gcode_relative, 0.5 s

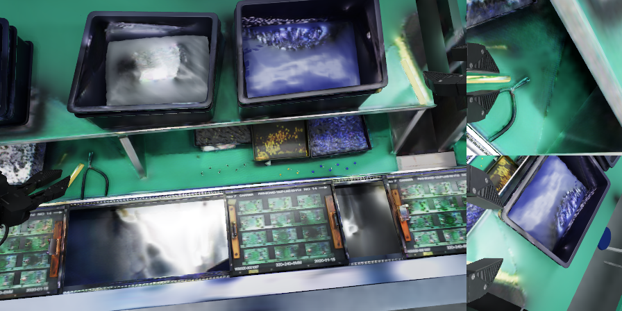R 522 -368 525, 62 30 -72, 54 -83 12, 68. L 488 479 191, 61 -37 -70, -62 -77 -13, 23. Camera 217 40 997, 34 -3 -94, -10 -100 0

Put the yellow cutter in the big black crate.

T1 G91 G1 X0.0 Y0.0 Z0.0 A0.0 B0.0 C0.0 S68.1
T2 G91 G1 X7.6 Y-2.5 Z-16.5 A0.0 B-0.1 C0.3 S26.4
